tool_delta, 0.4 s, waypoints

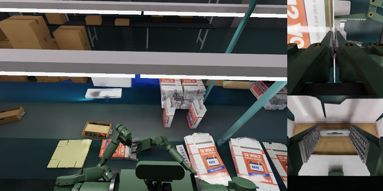R -79 1252 488, -77 64 1, -2 0 -100, 49. L -107 1182 486, 17 99 0, 99 -17 -1, 2. Camera 1292, 1 72 69, 100 -1 0

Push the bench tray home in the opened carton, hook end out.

R496500504500500500495 L500500500500500500498
